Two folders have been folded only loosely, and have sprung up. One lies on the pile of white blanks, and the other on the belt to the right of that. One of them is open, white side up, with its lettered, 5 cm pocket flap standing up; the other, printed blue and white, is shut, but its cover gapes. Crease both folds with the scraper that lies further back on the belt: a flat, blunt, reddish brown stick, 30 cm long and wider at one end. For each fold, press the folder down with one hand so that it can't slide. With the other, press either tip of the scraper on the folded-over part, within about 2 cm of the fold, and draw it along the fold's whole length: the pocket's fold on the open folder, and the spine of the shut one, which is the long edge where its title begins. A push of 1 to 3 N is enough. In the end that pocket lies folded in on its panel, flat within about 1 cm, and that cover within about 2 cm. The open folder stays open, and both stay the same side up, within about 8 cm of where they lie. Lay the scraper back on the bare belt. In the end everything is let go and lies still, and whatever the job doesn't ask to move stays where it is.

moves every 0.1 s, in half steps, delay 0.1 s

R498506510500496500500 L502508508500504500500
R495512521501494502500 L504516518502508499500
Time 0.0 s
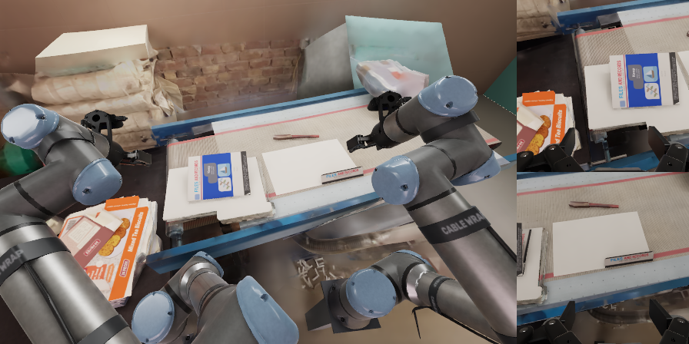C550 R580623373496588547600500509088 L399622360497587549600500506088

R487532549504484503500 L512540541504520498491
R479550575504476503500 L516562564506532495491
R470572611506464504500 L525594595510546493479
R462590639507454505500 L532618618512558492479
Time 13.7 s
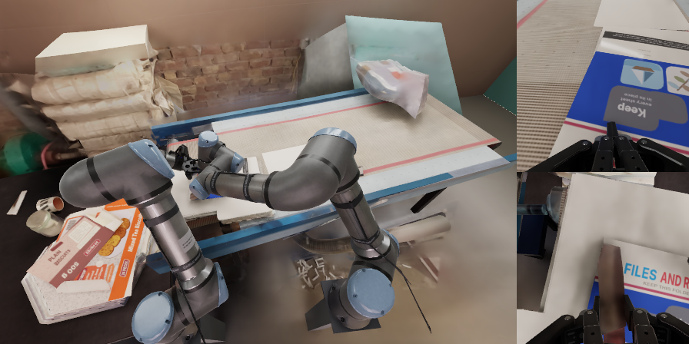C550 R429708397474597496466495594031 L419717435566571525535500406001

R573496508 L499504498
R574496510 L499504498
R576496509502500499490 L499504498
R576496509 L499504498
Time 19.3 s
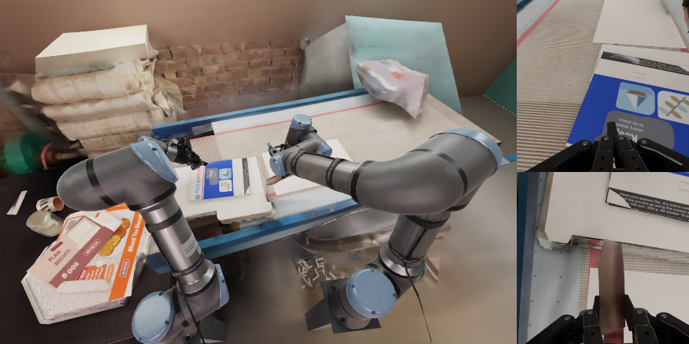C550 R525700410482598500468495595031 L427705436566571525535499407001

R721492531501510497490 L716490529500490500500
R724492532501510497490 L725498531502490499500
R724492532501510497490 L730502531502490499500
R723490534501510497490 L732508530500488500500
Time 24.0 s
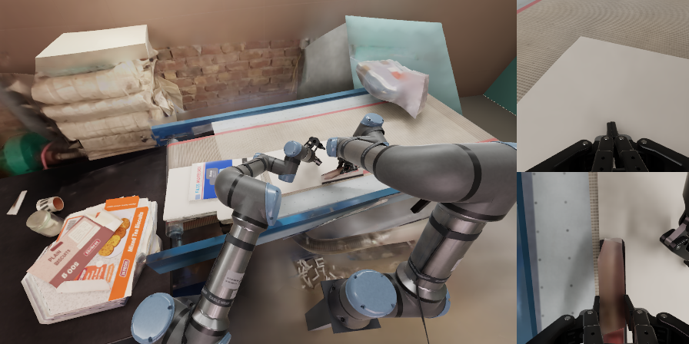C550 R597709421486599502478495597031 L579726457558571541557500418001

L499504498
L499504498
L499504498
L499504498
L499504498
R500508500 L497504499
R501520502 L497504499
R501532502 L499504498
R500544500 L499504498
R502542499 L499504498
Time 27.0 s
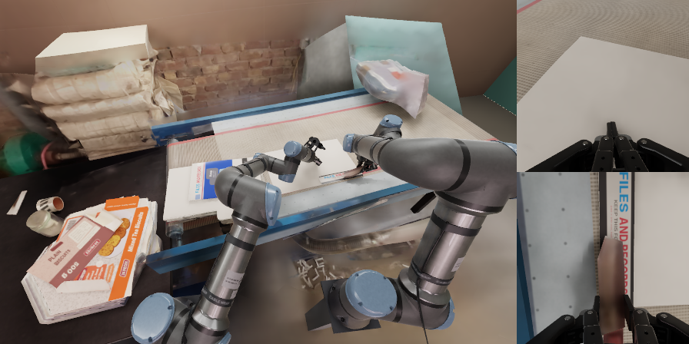C550 R628716428494600504478494597031 L579726457558571541557500418001

R580502518502500495490 L499504498
R580502518502500495490 L497504499
R580502518501500493490 L497504499
R580502518501500493490 L499504498
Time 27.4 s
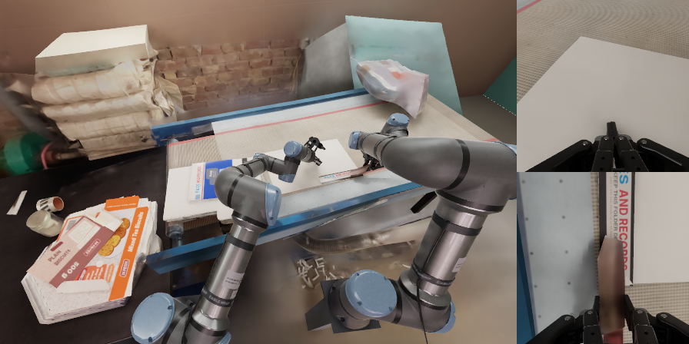C550 R637716431496600505477494597031 L579726457558571541557500418001

R580502518501500493490 L499504498
R580502518 L499504498
R578502517 L499504498
R571502516500500496490 L497504499
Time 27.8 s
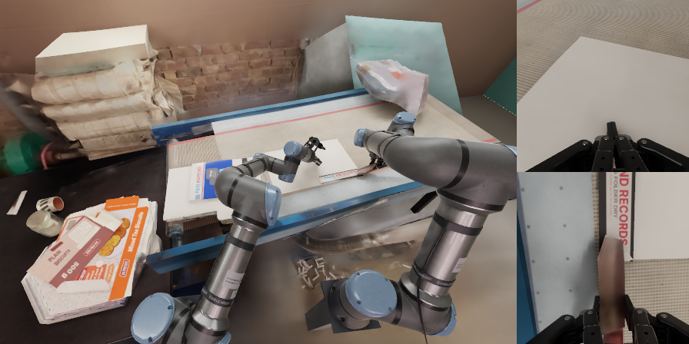C550 R646716433499600505477494597031 L579726457558571541557500418001

R563502514 L497504499
R553484512 L497504499
R545466509 L499504498
R538456508 L499504498
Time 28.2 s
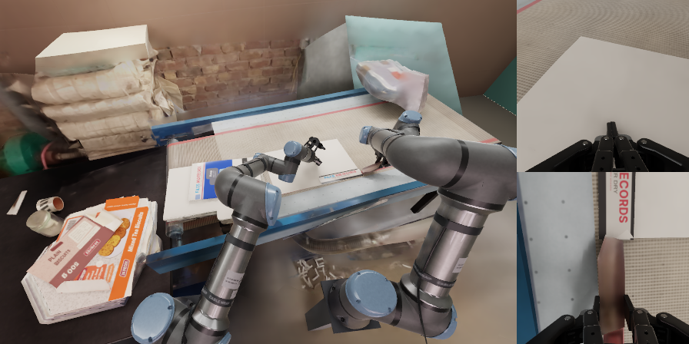C550 R654715435501600506477495597031 L579726457558571541557500418001

R530452505 L499504498
R522462505 L499504498
R515472504 L499504498
R510482502 L499504498
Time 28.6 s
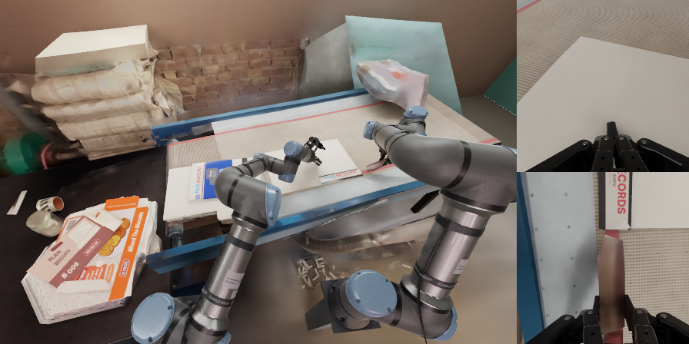C550 R657711435501600505477495597031 L579726457558571541557500418001

R507490501 L499504498
R504494500 L497504499
R503496501 L497504499
L497504499
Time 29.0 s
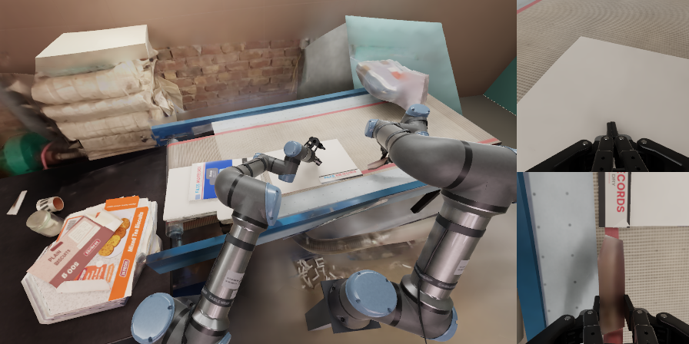C550 R658709436501600505477495597031 L579726457558571541557500418001

L499504498
L499504498
L499504498
L499504498
L499504498
L499504498
R492496506 L497492499
R485492514 L499480498
R459484534 L495448498
R436478552499500503490 L489416496
R398482573499502507490 L463388489
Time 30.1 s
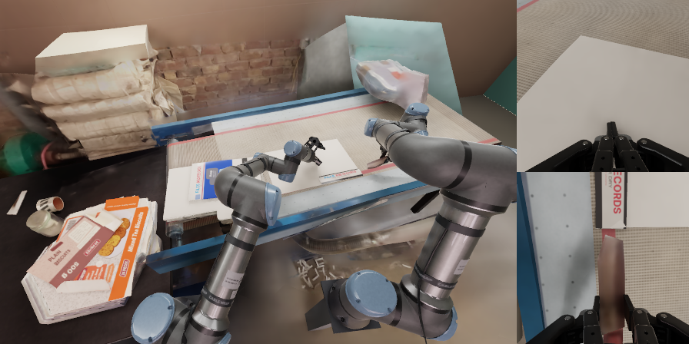C550 R657708437501600506477495597031 L578725456558571540557500418001

R365488587496504511490 L436372483
R338498596496506515490 L393382469
R318504602495508516490 L356396458
R308508603494510519490 L324414447
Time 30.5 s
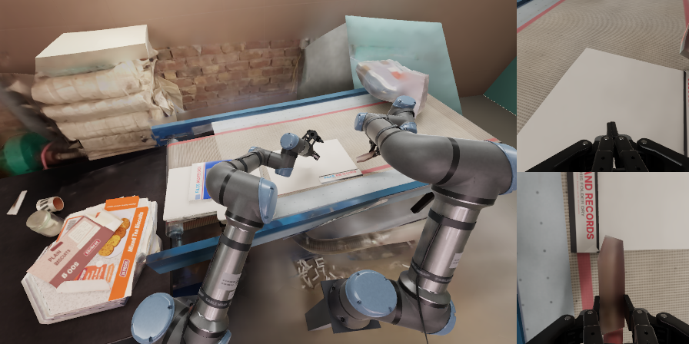C550 R642706447497600505479494598031 L571712455558571540557500418001

R302510605492510520490 L305424441
R300512604493510521490 L294432437
R298512605493510521490 L289436435
R298512605493510521490 L288438434
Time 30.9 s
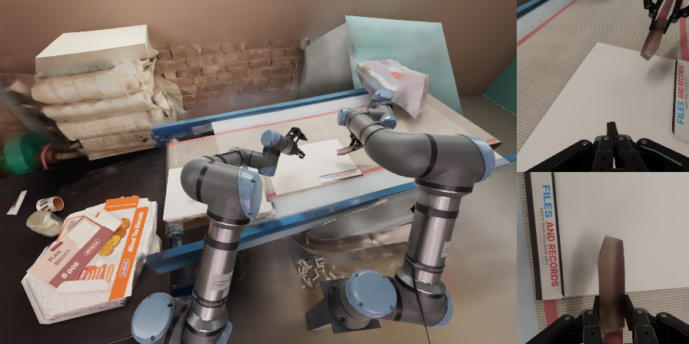C550 R619706460490599503483495598031 L549703448558571540557500418001

R298512605493510521490 L285440433
R298512605492510520490 L285440433
R298512605494510519490 L285440433
R298512605494508519490 L287440432
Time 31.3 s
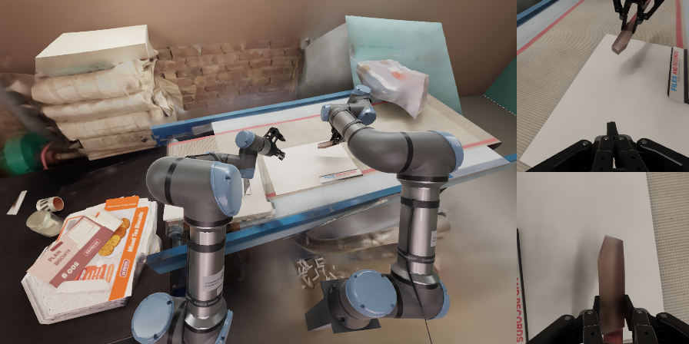C550 R596707473481598502488496599031 L523696441558571540557500418001

R298512605494508519490 L287442432
R300512604493508521490 L288442434
R299514603493510521490 L290442433
R309520597494510519490 L309448439
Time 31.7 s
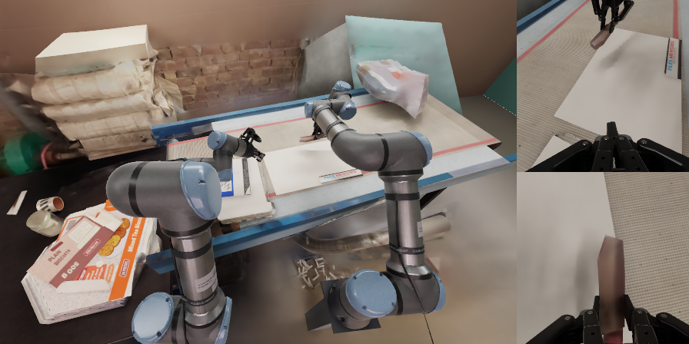C550 R572708486473596500492497600031 L497690433558571540557500418001

R320526592493508517490 L325452444
R349542578496506513490 L364462456
R374558565496504511490 L395470465
R402574551496504506490 L433478478
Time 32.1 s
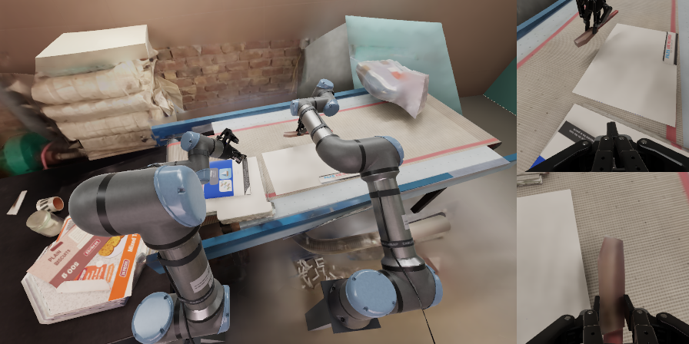C550 R553709497467594500495499600031 L478685427558571540557500418001

R424586540 L462484486
R446580527 L480490492
R464568518 L491492496
R478554509 L496494497
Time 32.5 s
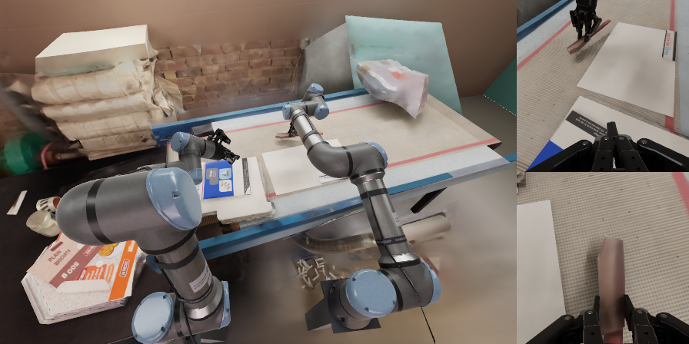C550 R541718503465593499497499600031 L470683425558571540557500418001

R487544504 L499494498
R492532502 L499494498
R494522501 L500496500
R496516500
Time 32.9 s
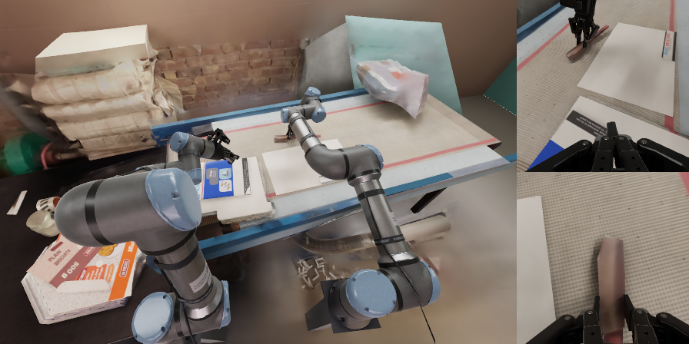C550 R539723504464593499497500600031 L469683424558571540557500418001

R497512499
R497508499
R497508499
R497506499
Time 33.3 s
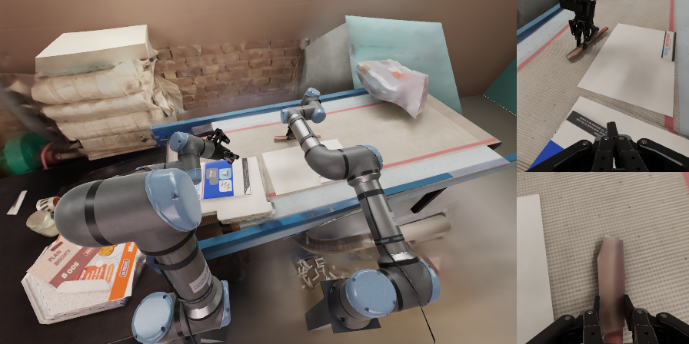C550 R539724504464593499497500600031 L469682424558571540557500418001

R497504499
hold
hold
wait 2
R502500499500500500526
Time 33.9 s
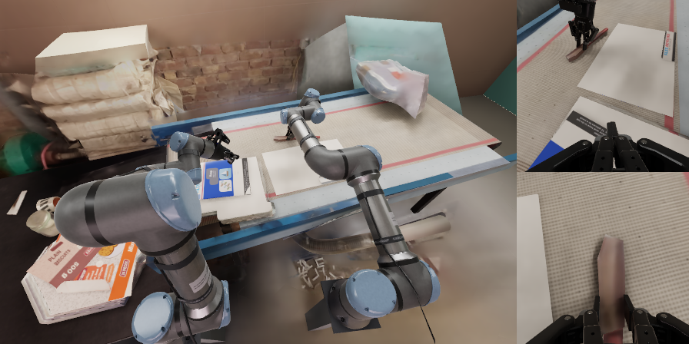C550 R539725504464593499497500600031 L469682424558571540557500418001

R502500499500500500526
R502496499500500500526
R502494499500500500526
R502476499500500500520
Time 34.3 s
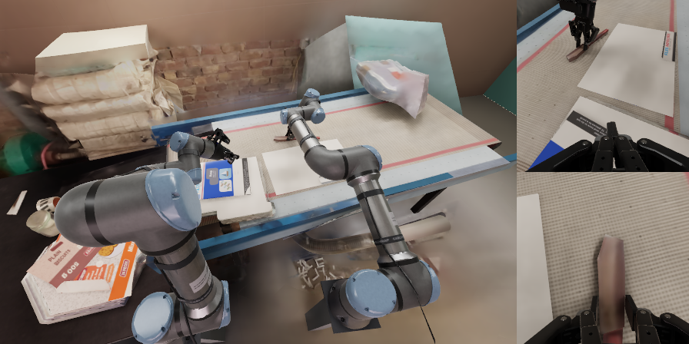C550 R539725504464593498497500600045 L469682424558571540557500418001

R502460499
R504424491
R508390485
R524362454
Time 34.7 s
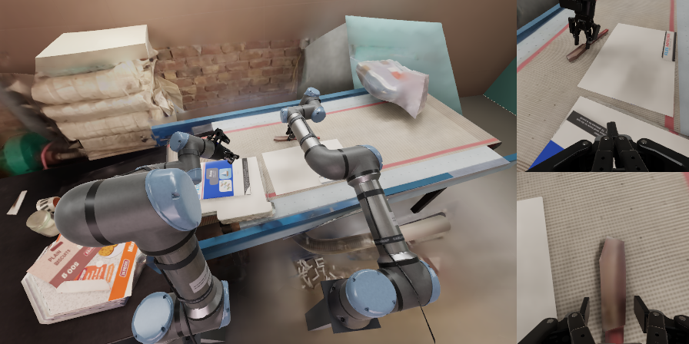C550 R539722503465593498497501600057 L469682424558571540557500418001

R540346424
R550350408
R556358401
R548386416
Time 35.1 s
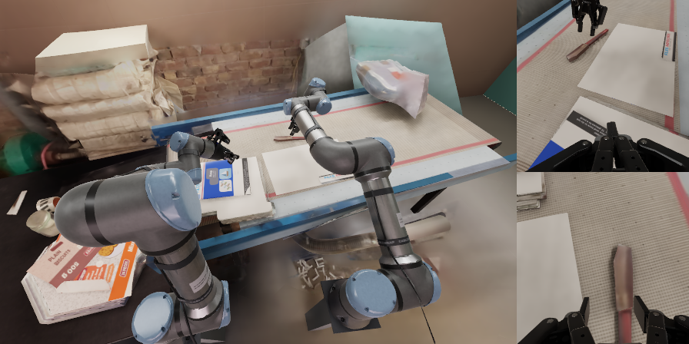C550 R542706496465593498497501600057 L469682424558571540557500418001

R538410432
R527440455
R516462474
R509476487
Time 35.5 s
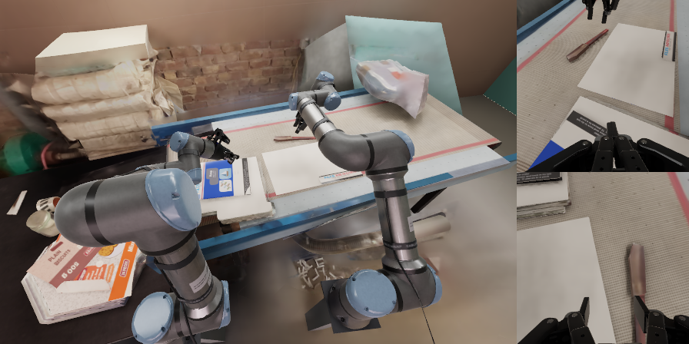C550 R547695487465593498497501600057 L469682424558571540557500418001

R506484495
R504488498
R503490501
R501494502
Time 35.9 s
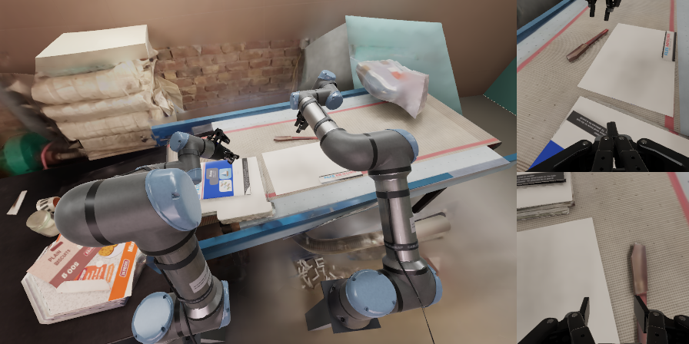C550 R548693486464593498497501600057 L469682424558571540557500418001

hold
hold
hold
hold
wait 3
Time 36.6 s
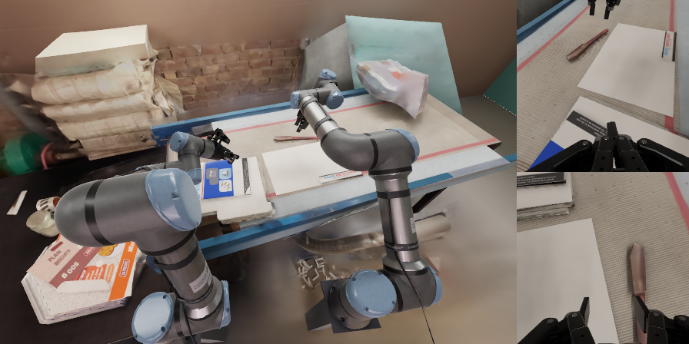C550 R548692486464593499497500600057 L469682424558571540557500418001

R500504500
R500506500
R499506498
R499504498
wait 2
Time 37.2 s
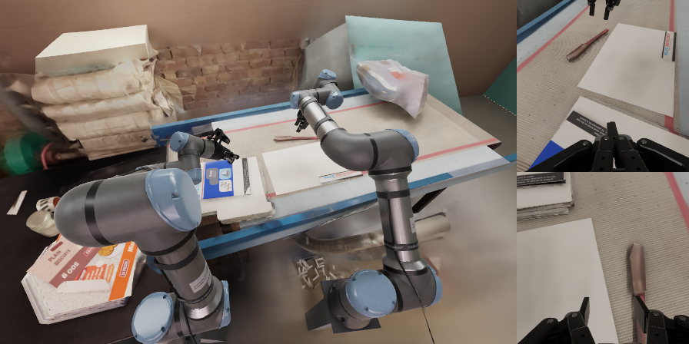C550 R548692486464593499497500600057 L469682424558571540557500418001

hold
hold
hold
hold
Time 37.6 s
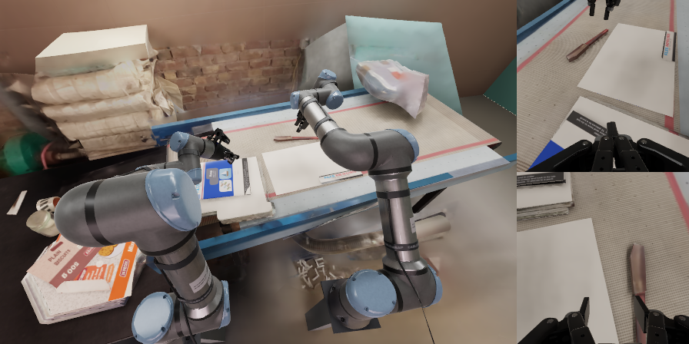C550 R548692486464593499497500600057 L469682424558571540557500418001

done
